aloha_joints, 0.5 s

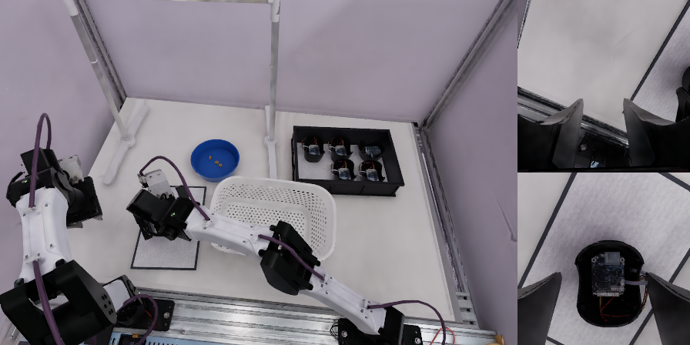R joints 72 152 141 -41 25 30, 246 271 54, 57 38 -72, 55 -84 0, 84. L joints 36 65 55 -55 2 8, 187 440 141, 35 19 -92, 47 -88 0, 42. Camera -128 1 874, 56 3 -83, 9 -100 3
[0.625, 1.142, 0.960, -0.964, 0.036, 0.138, 0.49, 1.257, 2.654, 2.453, -0.720, 0.438, 0.530, 0.97]

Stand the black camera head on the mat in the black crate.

[0.625, 1.142, 0.960, -0.964, 0.036, 0.138, 0.48, 1.257, 2.677, 2.462, -0.741, 0.441, 0.529, 0.98]
